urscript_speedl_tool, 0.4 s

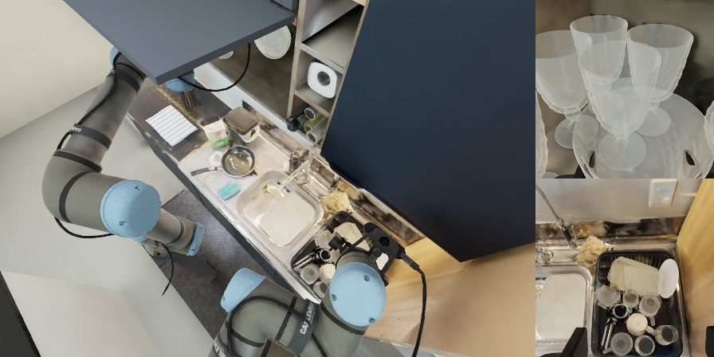R 229 661 136, 35 86 36, 70 1 -71, 88. L -161 508 861, 26 46 85, 96 0 -29, 70. Camera 1300, 0 88 47, 100 0 0

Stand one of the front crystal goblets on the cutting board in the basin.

speedl(in_tool([0.000, 0.000, 0.000, 0.00, 0.00, 0.00]), a=5) # right
rq_move(0) # right
speedl(in_tool([0.033, 0.000, -0.030, -0.01, 0.17, -0.01]), a=5) # left
rq_move(169) # left
